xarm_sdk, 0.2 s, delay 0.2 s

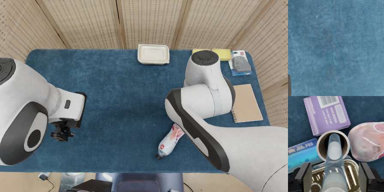R 465 -170 179, -15 -17 -98, -71 70 -1, 44. L 330 259 307, -2 -2 -100, -100 -5 2, 85. Camera 244 16 866, 35 3 -94, 14 -99 1
right.set_servo_cartesian([464.9, -169.6, 179.1, -179.3, -12.8, -134.7])
right.set_gripper_position(438)
left.set_servo_cartesian([330.1, 259.0, 307.3, 178.8, -1.3, -87.0])
left.set_gripper_position(849)

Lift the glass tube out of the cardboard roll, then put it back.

right.set_servo_cartesian([464.0, -170.7, 173.4, -179.2, -12.8, -134.6])
right.set_gripper_position(38)
